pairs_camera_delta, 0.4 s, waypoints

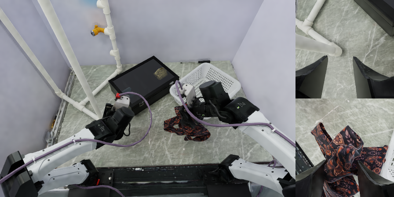R 159 80 718, -58 11 81, 56 -66 49, 50. L -169 78 793, -21 -43 88, 92 21 32, 44. Camera 851, -2 -57 -82

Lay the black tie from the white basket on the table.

R: position x=-10 y=+25 z=+28 rotation rx=+3.9 ry=+2.4 rz=+5.1 grip=-33 | L: position x=-44 y=+46 z=-11 rotation rx=+0.3 ry=+7.9 rz=-19.9 grip=-1
